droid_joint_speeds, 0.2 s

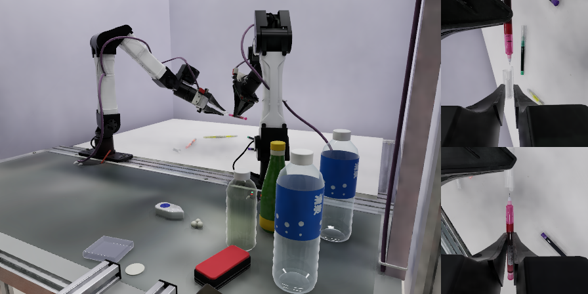R joints 27 104 87 -48 -32 -18, 318 -50 138, 6 63 -78, 80 -50 -34, 9. L joints -29 91 48 11 38 93, 352 29 134, 29 -86 -42, -44 28 -86, 14. Camera -770 -561 325, 85 45 -26, 47 -88 0

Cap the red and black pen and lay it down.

[0.00, 0.00, 0.00, 0.00, 0.00, 0.00, 1.00, -0.01, 0.00, 0.00, 0.01, -0.01, -0.01, 1.00]
